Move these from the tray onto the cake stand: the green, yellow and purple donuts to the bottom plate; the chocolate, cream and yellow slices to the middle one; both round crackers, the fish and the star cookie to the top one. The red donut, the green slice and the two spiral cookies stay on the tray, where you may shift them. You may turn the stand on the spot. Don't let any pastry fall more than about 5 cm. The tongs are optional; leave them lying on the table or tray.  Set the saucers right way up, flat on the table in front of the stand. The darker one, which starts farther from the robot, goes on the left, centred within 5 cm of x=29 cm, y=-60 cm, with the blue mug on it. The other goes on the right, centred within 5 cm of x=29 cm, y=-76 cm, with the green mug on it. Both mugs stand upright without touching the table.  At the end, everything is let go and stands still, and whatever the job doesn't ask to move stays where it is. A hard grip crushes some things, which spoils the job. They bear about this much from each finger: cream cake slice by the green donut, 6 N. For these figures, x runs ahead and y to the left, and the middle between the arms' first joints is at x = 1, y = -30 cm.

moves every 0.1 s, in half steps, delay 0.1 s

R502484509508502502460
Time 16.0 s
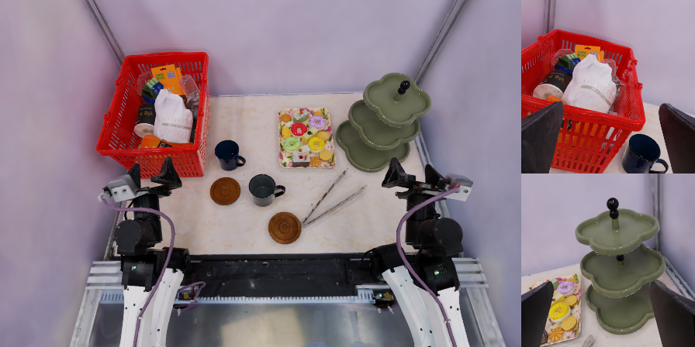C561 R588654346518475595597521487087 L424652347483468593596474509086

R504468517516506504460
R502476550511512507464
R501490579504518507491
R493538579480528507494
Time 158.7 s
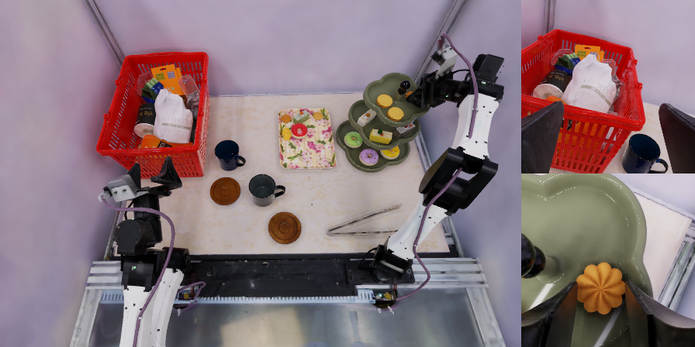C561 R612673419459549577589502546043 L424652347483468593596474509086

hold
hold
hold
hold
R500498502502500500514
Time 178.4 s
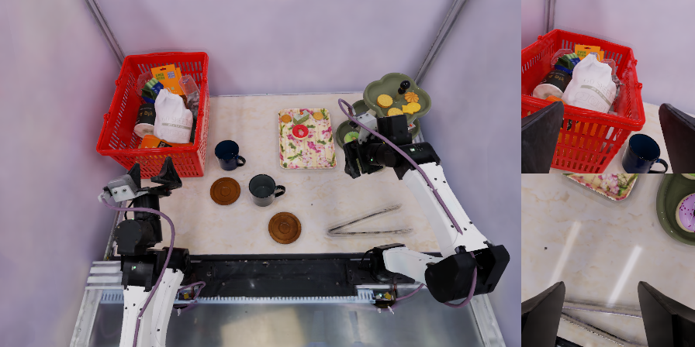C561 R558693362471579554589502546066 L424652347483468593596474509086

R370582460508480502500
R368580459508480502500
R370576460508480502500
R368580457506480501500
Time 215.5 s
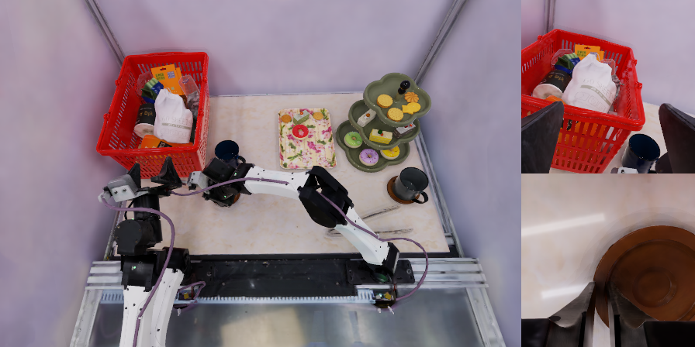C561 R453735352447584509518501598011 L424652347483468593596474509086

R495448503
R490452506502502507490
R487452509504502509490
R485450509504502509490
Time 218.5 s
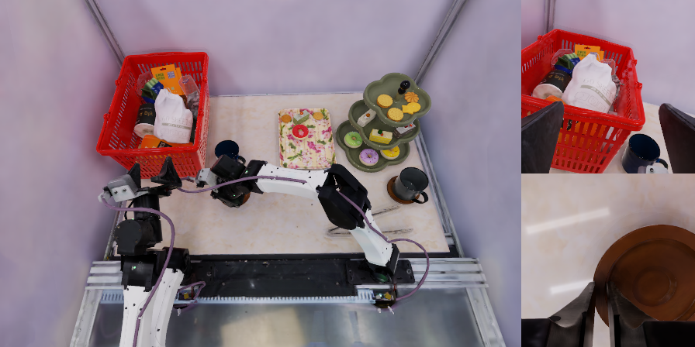C561 R466725346447584511525503597011 L424652347483468593596474509086

R652470533508548508490
R662482546507554504490
R663488550508554502490
R662490546508552502490
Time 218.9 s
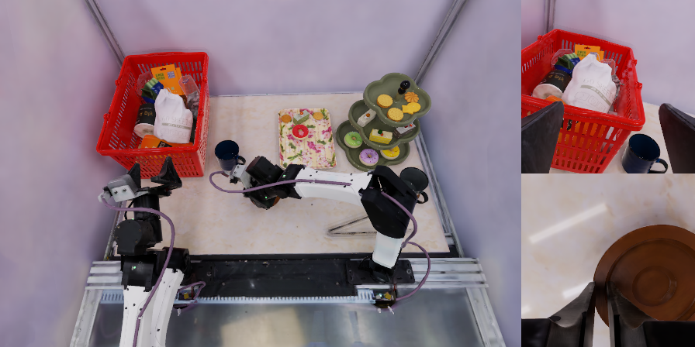C561 R493723349451584523546503589011 L424652347483468593596474509086

R663494540506548501490
R664496538506548499490
R664498536504546499490
R665502534505544497490
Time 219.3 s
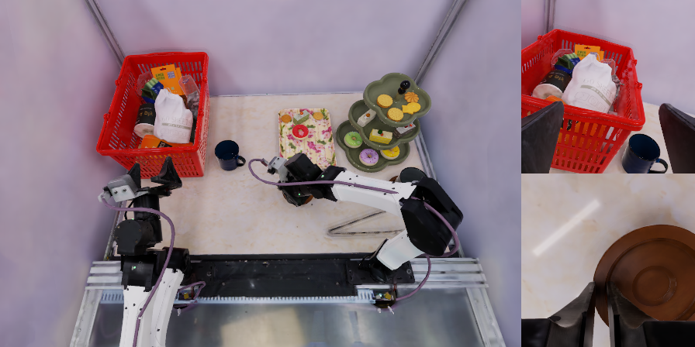C561 R519723353457584534565503576011 L424652347483468593596474509086

R667504533503544497490
R666506526501542496490
R652506525503536497490
R639508522503532497490
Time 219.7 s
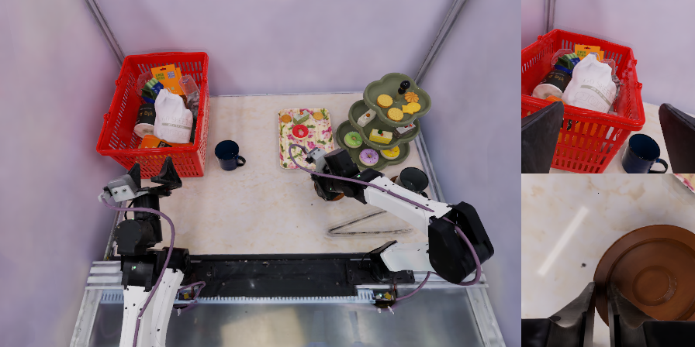C561 R546722360467581548584502554011 L424652347483468593596474509086

R602526519503522497490
R574544518505516497490
R539560510503506497490
R517564508500500498490
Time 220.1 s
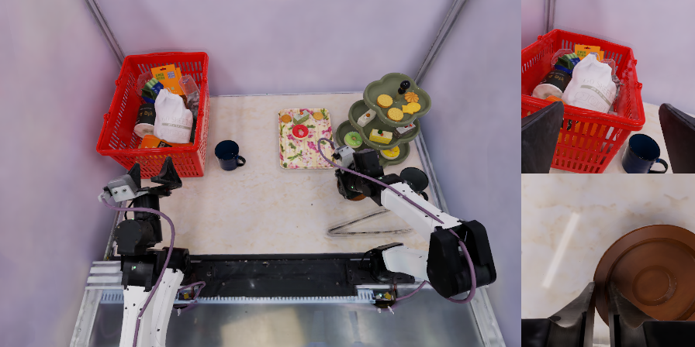C561 R560727361475581553591501542011 L424652347483468593596474509086

R507556504497498497490
R505550497495498497490
R506532499
R506520501
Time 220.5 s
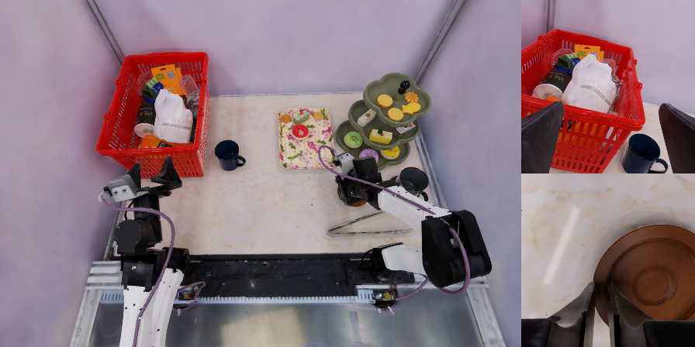C561 R561735360475583550590502543011 L424652347483468593596474509086

R505510505
R505510503
R506510501
R506512499
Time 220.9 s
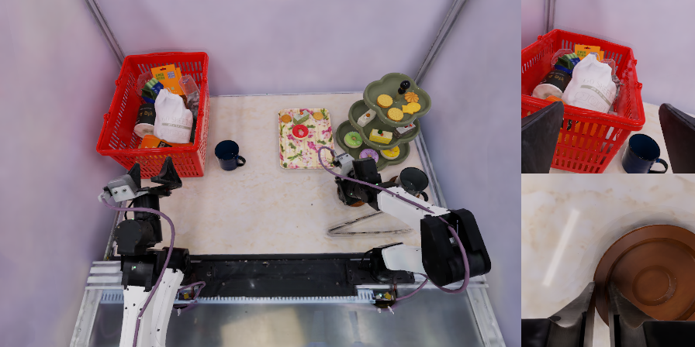C561 R560735360475582551590501543011 L424652347483468593596474509086

R506510499
R504508499
R503506497
R501504494
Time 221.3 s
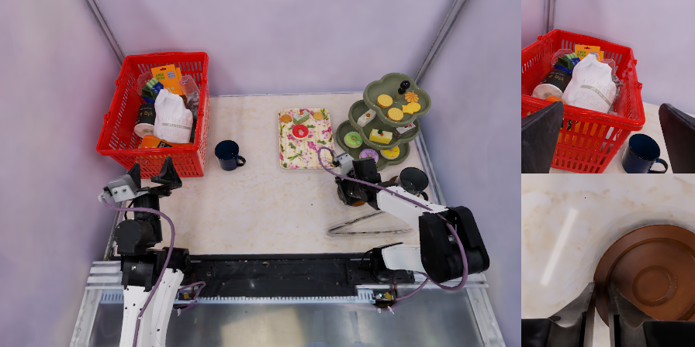C561 R561735361475582551590500543011 L424652347483468593596474509086

R501504494
R501504494
R501504494
R501504494
R501504494
R501504494
R501504494
R501502494
R500500498498500500524
R500496500500500500523
R500496502500500500521
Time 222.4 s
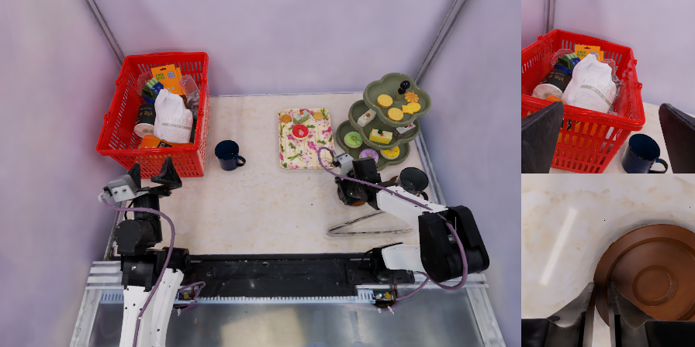C561 R561736360475583550590501544031 L424652347483468593596474509086

R501492504
R501492504
R501492504
R501494504
R501492504
R501494504
R501494504
R504486491494502499500
R508478477487502495500
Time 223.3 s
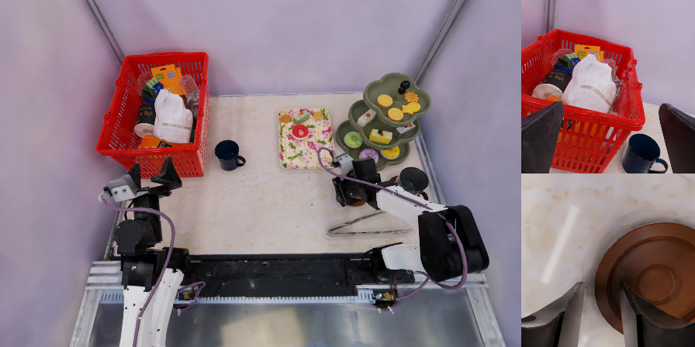C561 R561736360475583549590501544033 L424652347483468593596474509086

R503446486491504496500
R497412505500508498500
R461404542514510503500
R430412565521512507500
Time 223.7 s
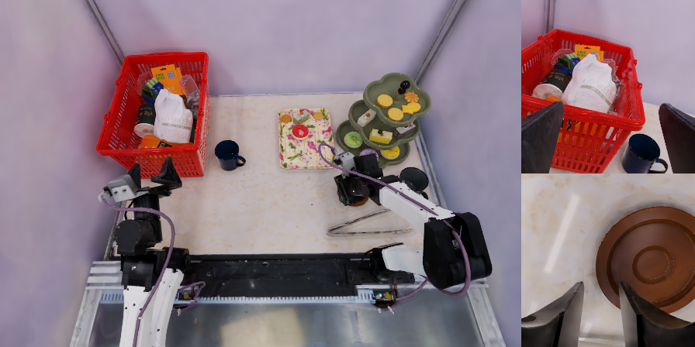C561 R561726360478585548591501541033 L424652347483468593596474509086

R387438575519510507500
R363456582517510508500
R350458589517510506500
R345454596520510509500
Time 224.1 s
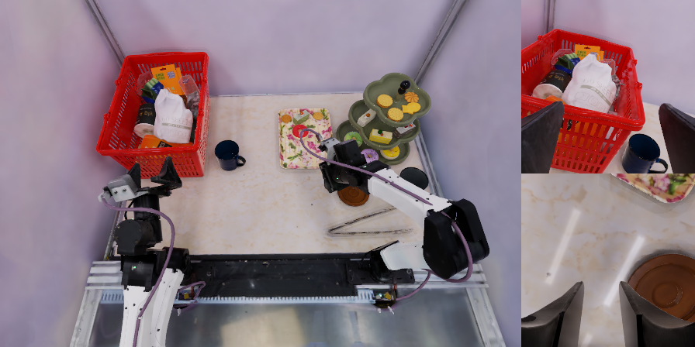C561 R543721368476583550591500542033 L424652347483468593596474509086

R344446600522510510500
R342446599520508509500
R341448595520508509500
R342452589517506506500
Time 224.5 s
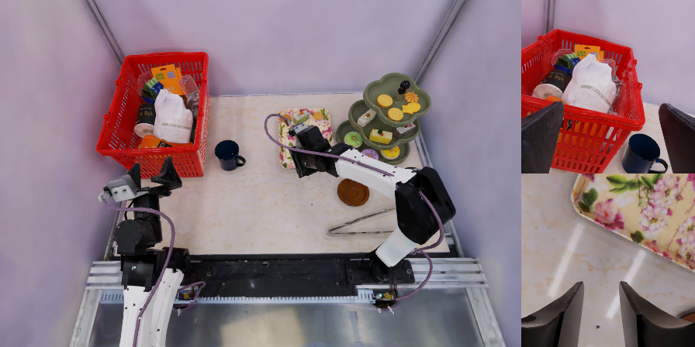C561 R518714382474579556591500542033 L424652347483468593596474509086

R345460579516504504500
R344466575514502503500
R345472569516500504500
R347478563515498506500
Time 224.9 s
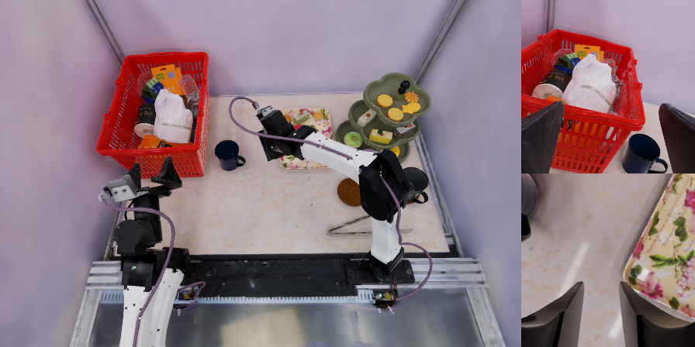C561 R493709395471574561590499543033 L424652347483468593596474509086

R364482551515496506500
R378484542515496508500
R413488528513498507500
R435486521511498507500
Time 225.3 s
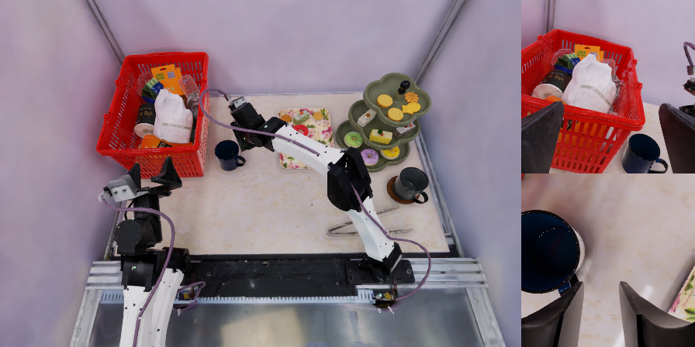C561 R473707403466569564589500547033 L424652347483468593596474509086

R462488511509500504500
R476488506507500504500
R483490502507502504500
R483490502507500504500
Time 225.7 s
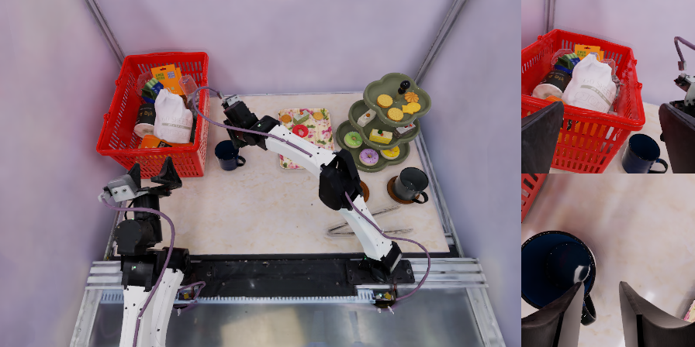C561 R471707404466569564588500547033 L424652347483468593596474509086

R483490502507500504500
R483490502507500504500
R483490502507500504500
R485490502505500503500
R490492506
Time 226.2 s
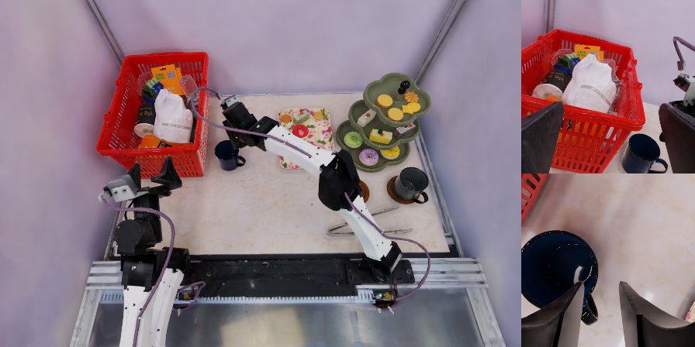C561 R469706403466568565588500547033 L424652347483468593596474509086

R494494507
R498496508
R499498506
hold
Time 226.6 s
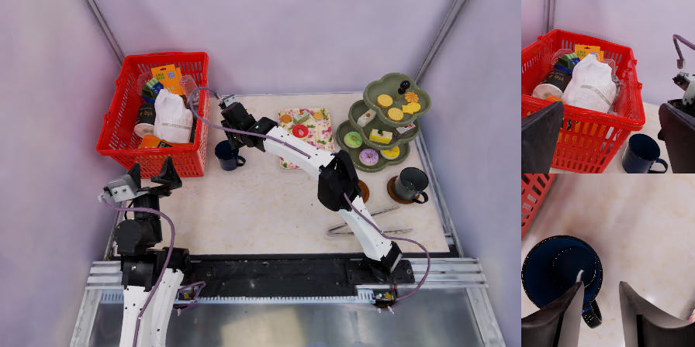C561 R469706404465566566588500547033 L424652347483468593596474509086

hold
hold
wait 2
R494508509500496500506
R482514514501490502506
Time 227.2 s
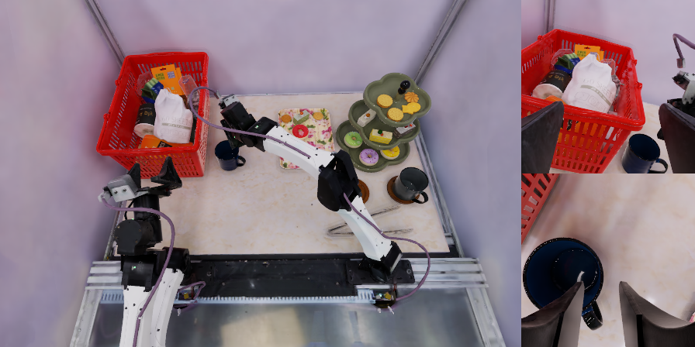C561 R468705404465566566588500547034 L424652347483468593596474509086

R476534523503488503500
R471554526503486505500
R480562522501490502500
R492566517501494502500
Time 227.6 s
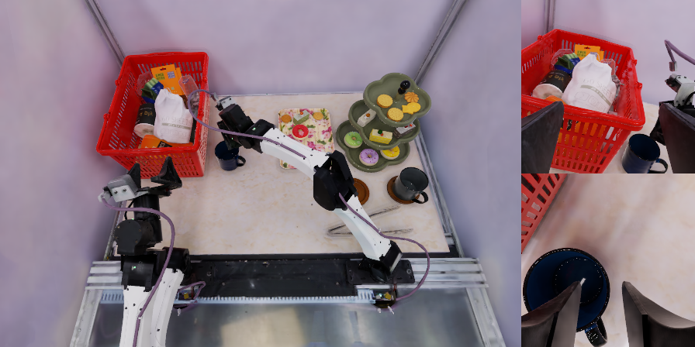C561 R464711407462564566587501550038 L424652347483468593596474509086

R503560505498494500500
R510558494495494497500
R507534496497494497500
R504518499
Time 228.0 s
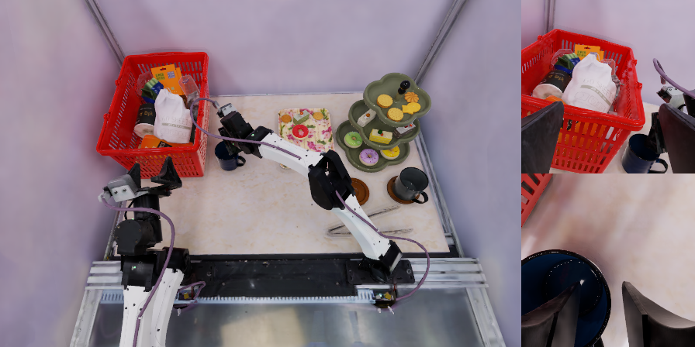C561 R465720407463566565587500550038 L424652347483468593596474509086

R504512499
R507512498
R507514496
R507512496496496499500
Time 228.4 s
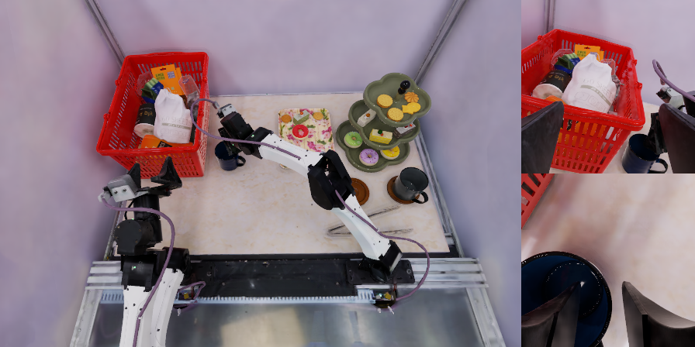C561 R464720407462565566586500550038 L424652347483468593596474509086

R507508498
hold
R500492500
R498488500
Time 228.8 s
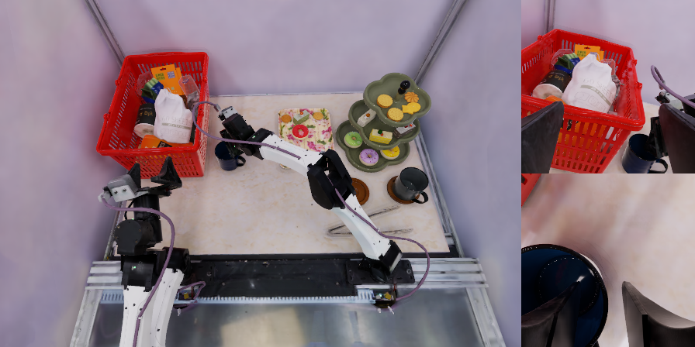C561 R466723407462567564586500551038 L424652347483468593596474509086

R496486499
R498486500
R498488500
R500488500500500500462
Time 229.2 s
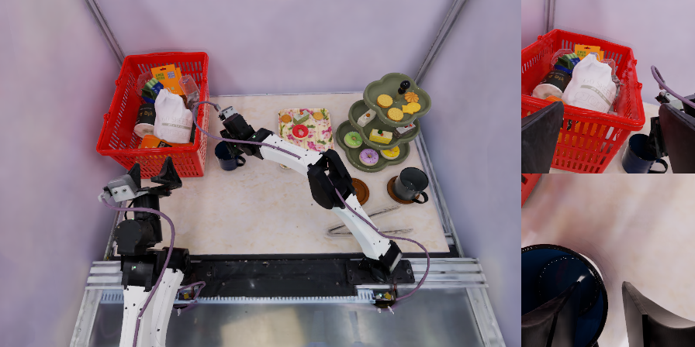C561 R465723407462567564586500552038 L424652347483468593596474509086

R501488502500500500462
R501488502500500500474
R504492501499502498492
R504492501500502500492
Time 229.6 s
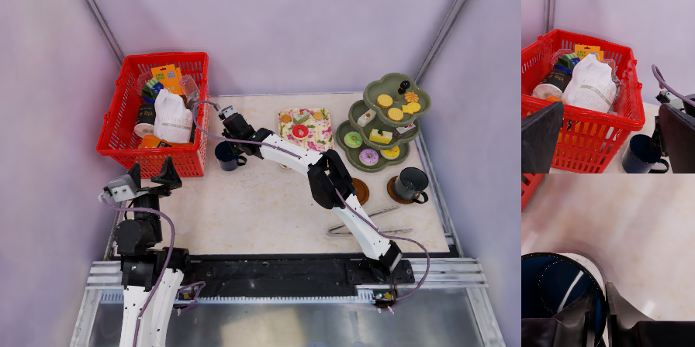C561 R465722407461567564585501552009 L424652347483468593596474509086

R504492501500502500492
R501492502
R501492502
R501492502
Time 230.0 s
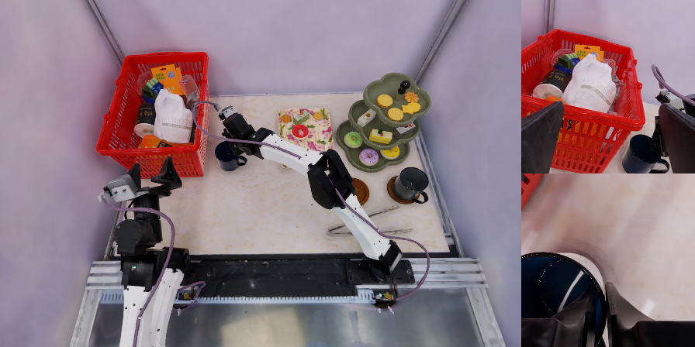C561 R465722407461567563585500552009 L424652347483468593596474509086

R501492502
R499492504
R499492504
R499492504
R499492506
R499492506
R499492506
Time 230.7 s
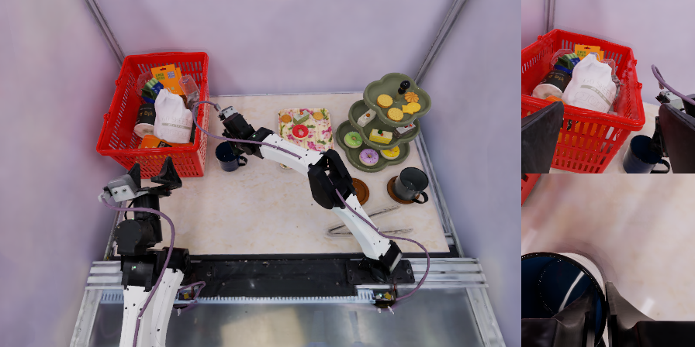C561 R466722406462568563585500552009 L424652347483468593596474509086

R499492506
R497492505
R499492506
R503482503502500500492
R508470500500500498492
R515434499504500501492
R519398498506500501492
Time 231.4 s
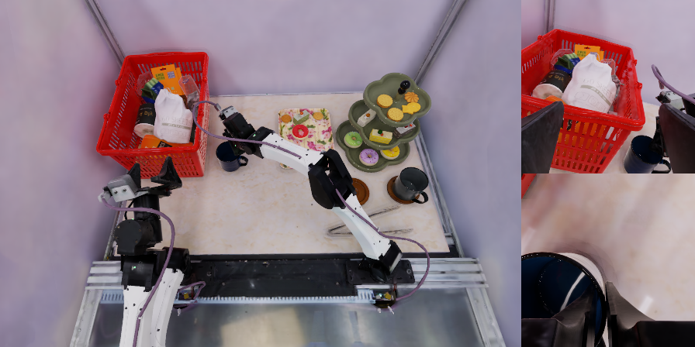C561 R467722406464569562586499551009 L424652347483468593596474509086

R527364500512502509492
R534328504519506515492
R566334491522516520492
R596362476520524519492
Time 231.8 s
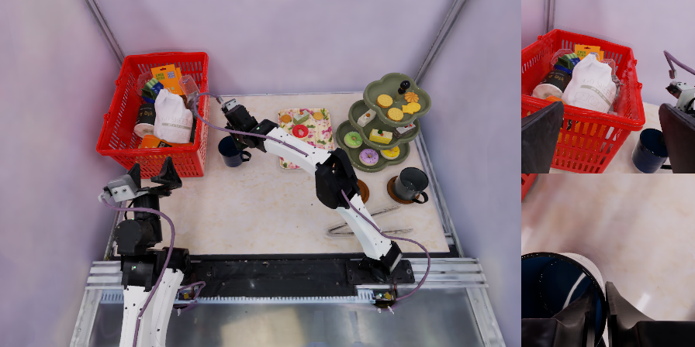C561 R472706407464566566587499549009 L424652347483468593596474509086

R636424449510530511492
R650464442504536507492
R655490439502536507492
R657498438502536507492
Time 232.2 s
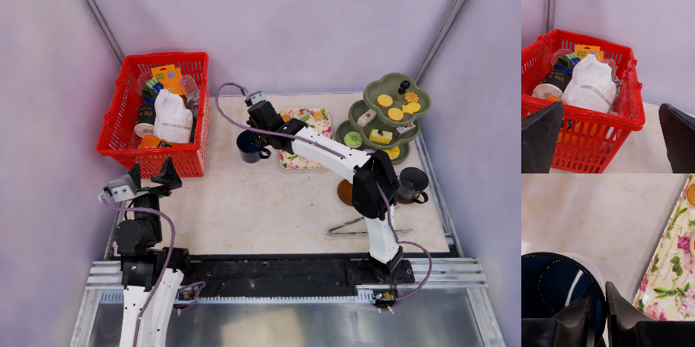C561 R496698396474565571593497536009 L424652347483468593596474509086

R655498437504534509492
R655496437504534509492
R653500439504532509492
R652510436502530507492
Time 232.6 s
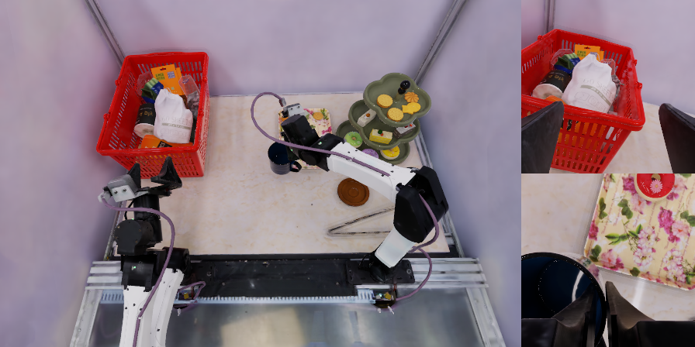C561 R523698384486566574598498521009 L424652347483468593596474509086

R650524434501526504492
R649534431498522501492
R647542429496516501492
R643548428492508500492
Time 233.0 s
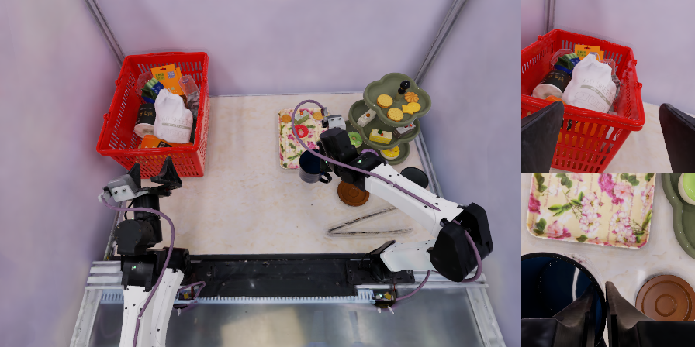C561 R549698374496564577600500505009 L424652347483468593596474509086

R635556426490500500492
R627560426490496500492
R606560437490494500492
R589558448490494500492
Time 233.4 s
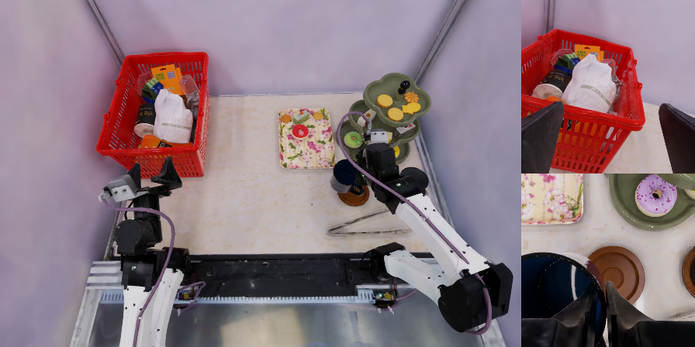C561 R575701364505563578600500493009 L424652347483468593596474509086

R558550467489494502492
R536546480491496504492
R505540489491490504492
R487536495493488504492
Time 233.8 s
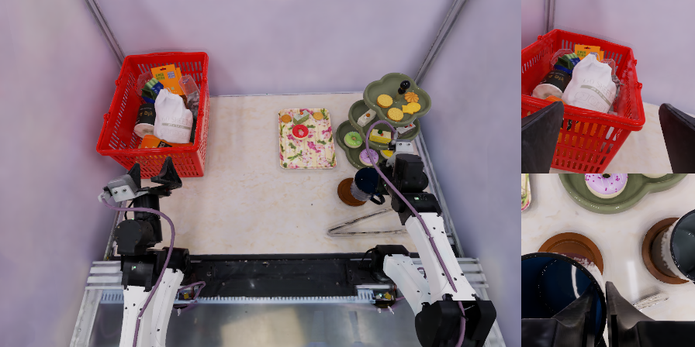C561 R587704360512563576599499486009 L424652347483468593596474509086

R480530499493486504492
R480530499492488506492
R480530499493488504492
R482530500493490504492
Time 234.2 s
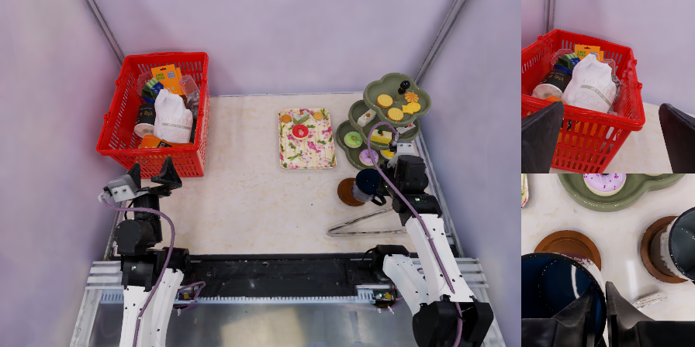C561 R587704360510564577599499488009 L424652347483468593596474509086

R484528500493492504492
R489518503495494503492
R492506506
R496496507
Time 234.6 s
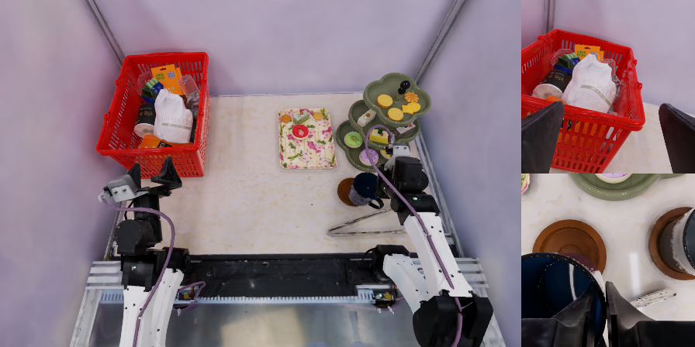C561 R585708359506568573600500491009 L424652347483468593596474509086

R499494506
R501496504
hold
hold
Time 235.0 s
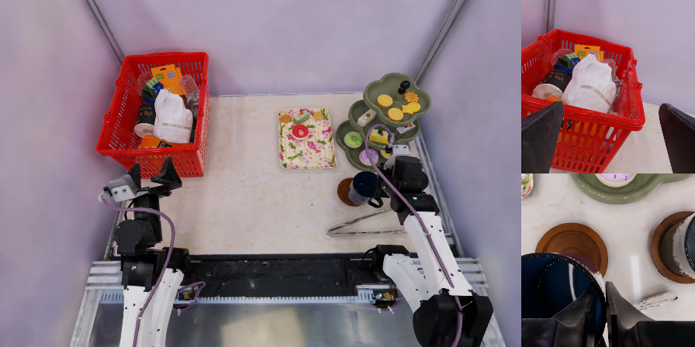C561 R585708360506566575600500491009 L424652347483468593596474509086

hold
hold
R499496522506502499492
R499492547513502499492
R493510570515502499492
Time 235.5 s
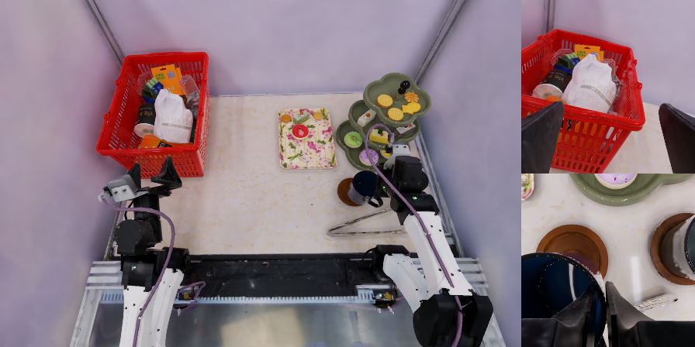C561 R585708361505565575600501492009 L424652347483468593596474509086

R490528582512502501492
R493544562508504500492
R499550539504504501492
R505540514502506500492
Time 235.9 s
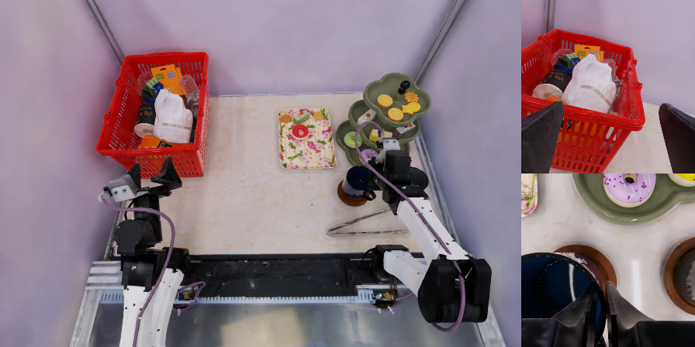C561 R582717369503566575600500495009 L424652347483468593596474509086

R506534501500508500492
R506518501502508500492
R506508501502508500492
R506504501500506500492
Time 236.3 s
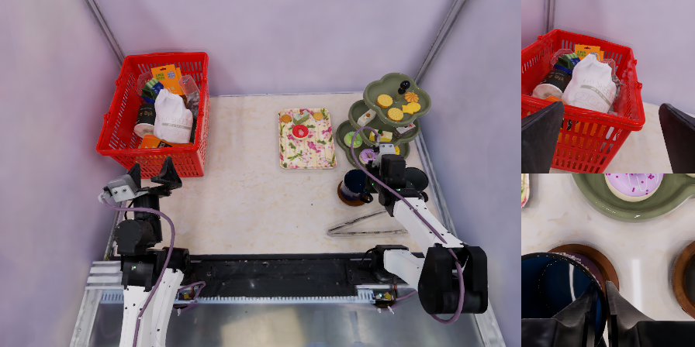C561 R582720369504566575600500495009 L424652347483468593596474509086

R506504499500506500492
R506504499498506500492
R507504498498506500492
R507504498498506501492
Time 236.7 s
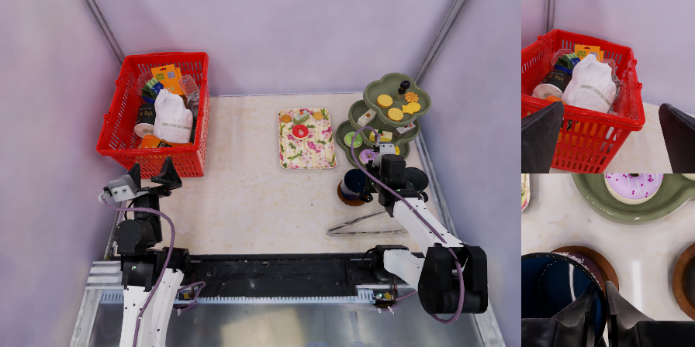C561 R582720370504565576600501494009 L424652347483468593596474509086

R505504497
R505504497
R503504497
R503504497
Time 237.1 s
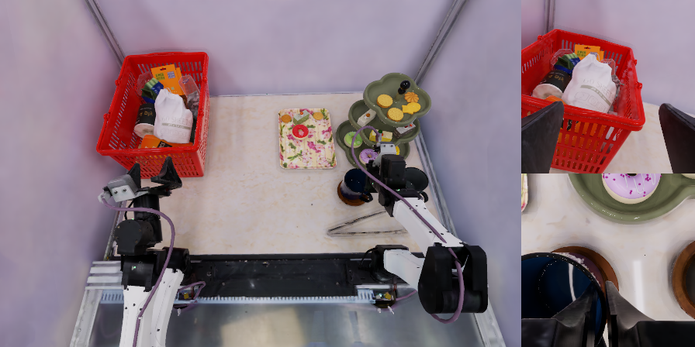C561 R583720370505566575600501493009 L424652347483468593596474509086

R503504497
R500504498
R500504498
R499504498
R500504498
R500504498
R501504496
R501504496
R500500498498500500526
R500496500500500500526
R500496500500500500523
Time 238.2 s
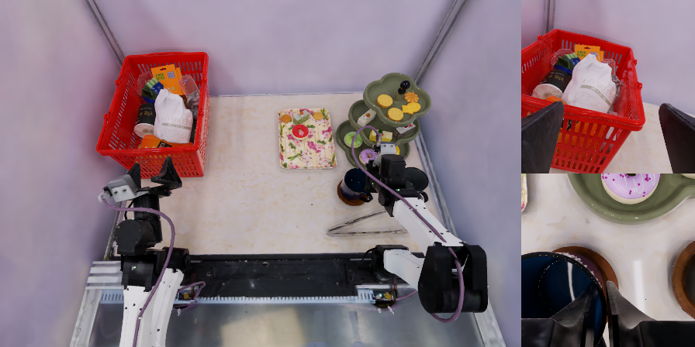C561 R583721370505566575600501492031 L424652347483468593596474509086

R500494500
R500494500
R500494500
R500494500
R500494500
R500494500
R500494500
R501492488492500500500
R500492475484500498500
